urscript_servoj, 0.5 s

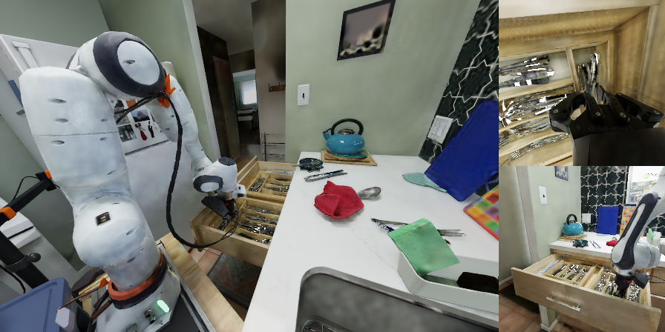R joints -1 7 14 -159 42 164 -35, 353 85 -152, -4 21 -98, -12 97 21, 27. Camera 42 -438 396, 64 65 -41, 68 -73 -10
servoj([-0.0135, 0.1232, 0.2480, -2.7730, 0.7366, 2.8665, -0.6186])
rq_move(178)

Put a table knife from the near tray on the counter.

servoj([-0.0127, 0.1677, 0.2511, -2.7420, 0.7555, 2.8889, -0.6286])
rq_move(177)
